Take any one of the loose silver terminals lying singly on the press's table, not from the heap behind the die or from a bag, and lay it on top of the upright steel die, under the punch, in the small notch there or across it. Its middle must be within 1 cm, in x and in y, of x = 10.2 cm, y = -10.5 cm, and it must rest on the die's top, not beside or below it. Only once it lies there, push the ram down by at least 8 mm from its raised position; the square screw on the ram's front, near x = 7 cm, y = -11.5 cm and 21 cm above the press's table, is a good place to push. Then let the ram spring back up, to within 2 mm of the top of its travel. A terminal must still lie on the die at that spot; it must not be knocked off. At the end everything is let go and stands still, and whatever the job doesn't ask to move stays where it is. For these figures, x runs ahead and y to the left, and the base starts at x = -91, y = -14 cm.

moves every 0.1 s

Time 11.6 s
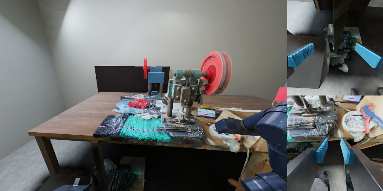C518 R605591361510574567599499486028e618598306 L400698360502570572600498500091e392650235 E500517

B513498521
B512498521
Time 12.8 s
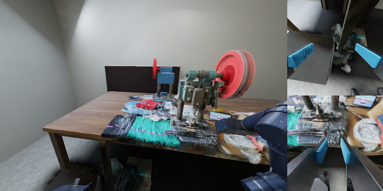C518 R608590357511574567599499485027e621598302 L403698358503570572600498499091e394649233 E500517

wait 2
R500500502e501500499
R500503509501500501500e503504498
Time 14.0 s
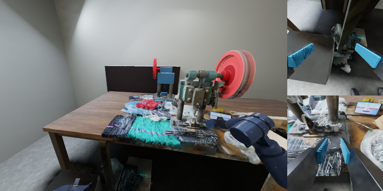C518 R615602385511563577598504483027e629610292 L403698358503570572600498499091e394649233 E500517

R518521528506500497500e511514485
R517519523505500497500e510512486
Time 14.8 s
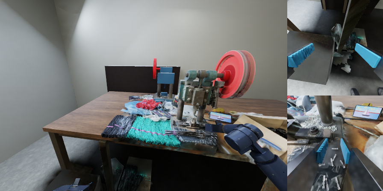C518 R623612395513556582599500484027e634616286 L403698358503570572600498499091e394649233 E500517

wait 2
R500501500500502500493
R500502500500503500493
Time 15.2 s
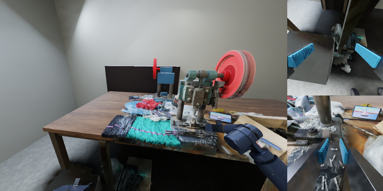C518 R623611395515555582598500482022e633616286 L403698358503570572600498499091e394649233 E500517

R500502501
R501503501500502499500
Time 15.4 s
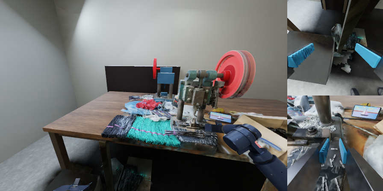C518 R624612395516556582598499481021e633616286 L403698358503570572600498499091e394649233 E500517

R500503500500503499500
R500502500
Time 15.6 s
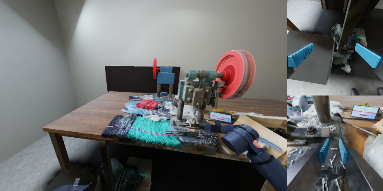C518 R624613396517555581598499480021e632616286 L403698358503570572600498499091e394649233 E500517

R500502500500502500500
R500502500
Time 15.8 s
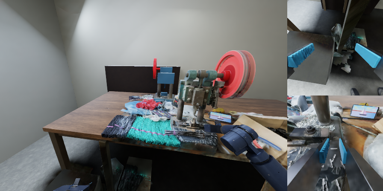C518 R624613396518555581598499479021e632617286 L403698358503570572600498499091e394649233 E500517

R500502500
R500502500
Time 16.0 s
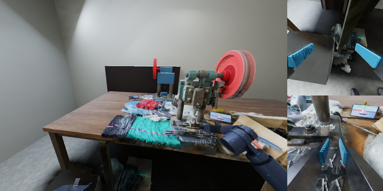C518 R624614395519556581598499479021e632617286 L403698358503570572600498499091e394649233 E500517

R500502500
R501502500
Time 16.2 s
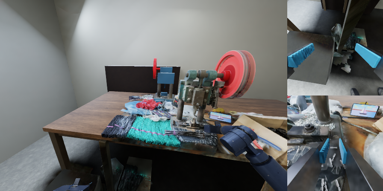C518 R624614395519556581598499479021e632617286 L403698358503570572600498499091e394649233 E500517

R500502500
hold
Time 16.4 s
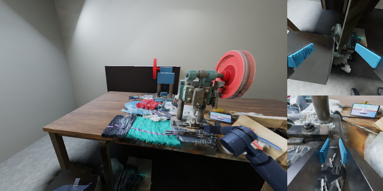C518 R624615395519556581598499479021e632617286 L403698358503570572600498499091e394649233 E500517

R500501500
R501501500
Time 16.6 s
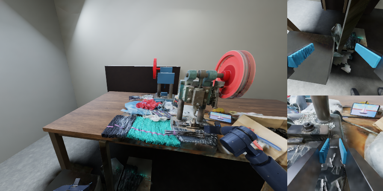C518 R624615396519556581598499479021e632617285 L403698358503570572600498499091e394649233 E500517

Re495502501
Re494502501
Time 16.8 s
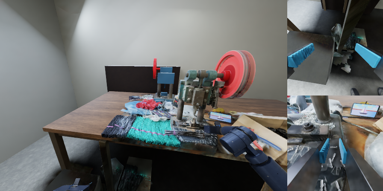C518 R624615396519555581598499479021e631618285 L403698358503570572600498499091e394649233 E500517

hold
hold
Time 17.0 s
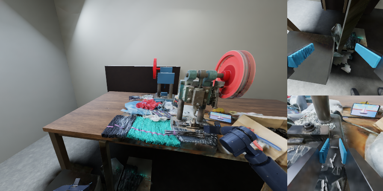C518 R624615396519555581598499479021e631618286 L403698358503570572600498499091e394649233 E500517

hold
R500501500
R500501499
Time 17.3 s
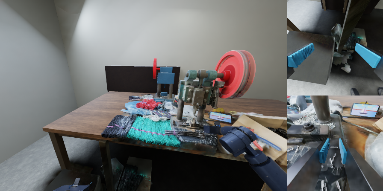C518 R624615396519555581598499478021e631618285 L403698358503570572600498499091e394649233 E500517

hold
R500501500
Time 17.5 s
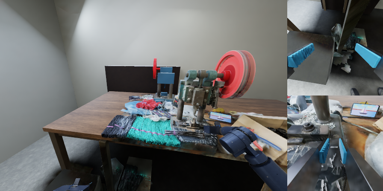C518 R624615396519555581598499478021e631618285 L403698358503570572600498499091e394649233 E500517

R500501500499500500486
R500500500499500500486
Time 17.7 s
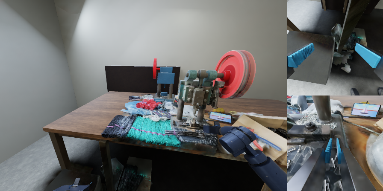C518 R623615396518555581598499479010e630618286 L403698358503570572600498499091e394649233 E500517

hold
hold
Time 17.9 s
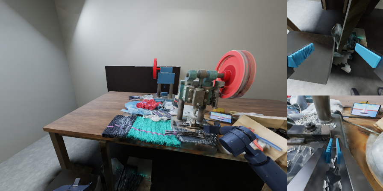C518 R623615396519555581598499478009e630618286 L403698358503570572600498499091e394649233 E500517

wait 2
R500497500
R500494500
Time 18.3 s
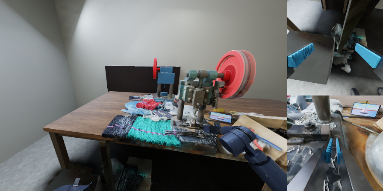C518 R623615395519556581598499478009e630618286 L403698358503570572600498499091e394649233 E500517

R497490500506500499500
R493488501511499498500
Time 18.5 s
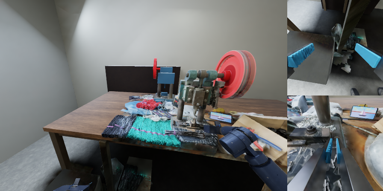C518 R623613396519551584598499478009e630619284 L403698358503570572600498499091e394649233 E500517

R491489501512499498500
R495493500507500499500
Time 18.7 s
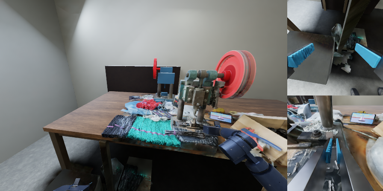C518 R621611396520545587598499479009e630622282 L403698358503570572600498499091e394649233 E500517

R495493500507499498500
R493488501511499498500
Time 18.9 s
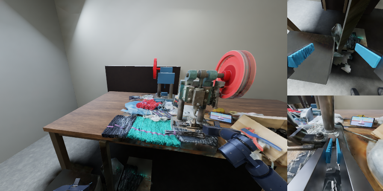C518 R620609396520538590598499479009e630624279 L403698358503570572600498499091e394649233 E500517

R492489500513499498500
R495493500507499499500
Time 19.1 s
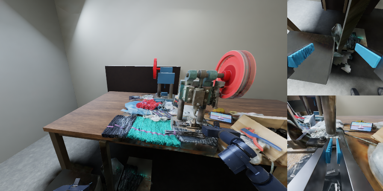C518 R618608396519531593598500480009e630627276 L403698358503570572600498499091e394649233 E500517

R495494500507499498500
R492488501512499498500
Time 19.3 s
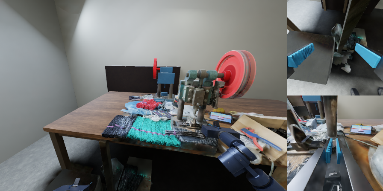C518 R617604396519524595598500480009e630628274 L403698358503570572600498499091e394649233 E500517

R491490501512499498500
R491489501512499497500
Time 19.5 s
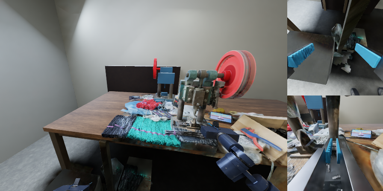C518 R615602396519514597598500481009e629631271 L403698358503570572600498499091e394649233 E500517

R491488500513499497500
R492489500513499497500
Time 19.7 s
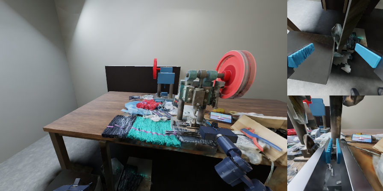C518 R613599396518504598598500482009e628633268 L403698358503570572600498499091e394649233 E500517

R495494500507499498500
R498499500
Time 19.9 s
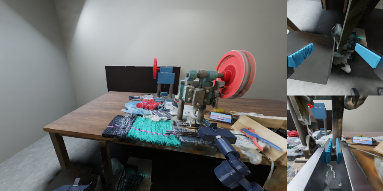C518 R612600396517501598598499483009e628634267 L403698358503570572600498499091e394649233 E500517

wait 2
R500498501e500499502
R496496503503502500500e498498504
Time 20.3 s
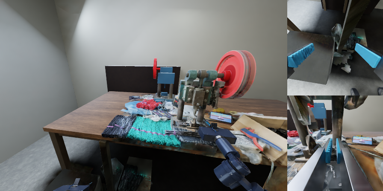C518 R612600397518500598598500482009e627634267 L403698358503570572600498499091e394649233 E500517

R490494505506502500500e497497505
R483491507509501498500e496497507
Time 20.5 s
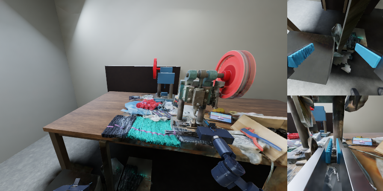C518 R610598398519495598598501481009e627634268 L403698358503570572600498499091e394649233 E500517

R477490506511500498500e495496508
R471490505511499497500e494496508
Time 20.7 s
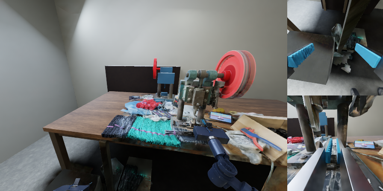C518 R604597399519487597598501481009e626633270 L403698358503570572600498499091e394649233 E500517

R470491504510497496500e494496508
R473493502508496497500e496497505
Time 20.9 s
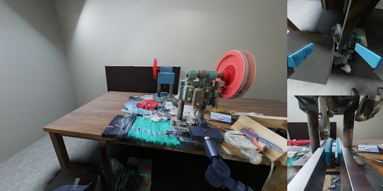C518 R598595400516479597599501484009e625633271 L403698358503570572600498499091e394649233 E500517

R482497500505498498500e497498503
R493498500e498499502
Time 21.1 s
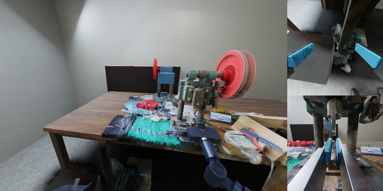C518 R595595400514476596599500485009e624632272 L403698358503570572600498499091e394649233 E500517

hold
hold
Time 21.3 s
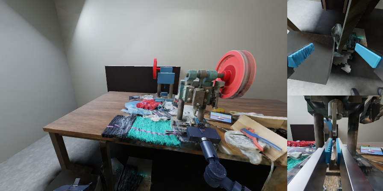C518 R595595400514476596599500485009e624632272 L403698358503570572600498499091e394649233 E500517

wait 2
R500499504
R500498508
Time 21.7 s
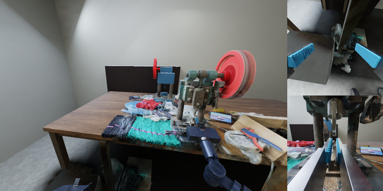C518 R595594401515476596599499485009e624632273 L403698358503570572600498499091e394649233 E500517

R501497509
R501498510
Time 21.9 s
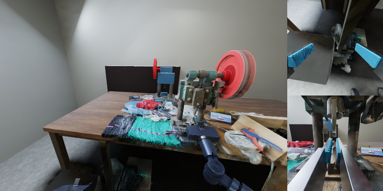C518 R595594403515476596599500485009e624631274 L403698358503570572600498499091e394649233 E500517

R501499509
R501499508
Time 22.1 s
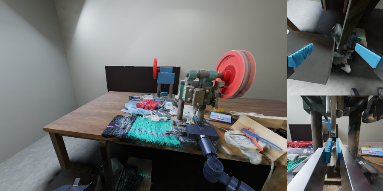C518 R596594405515476596599500485009e623630275 L403698358503570572600498499091e394649233 E500517

R500499507
R500499505
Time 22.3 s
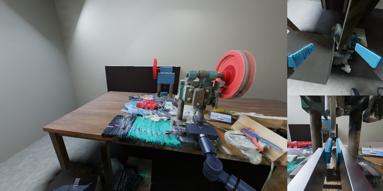C518 R596594406515476596599500484009e623630276 L403698358503570572600498499091e394649233 E500517

R500500502
R500502501
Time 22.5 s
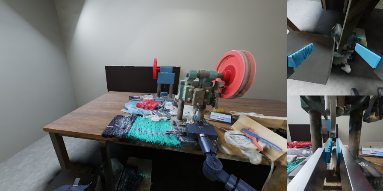C518 R596594406515476596599500484009e623630276 L403698358503570572600498499091e394649233 E500517

hold
hold
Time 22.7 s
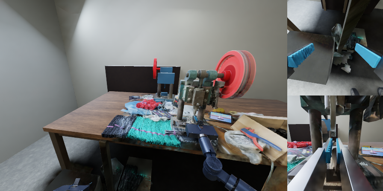C518 R596594407515476596599500484009e623630276 L403698358503570572600498499091e394649233 E500517

hold
hold
R500500500500500499518
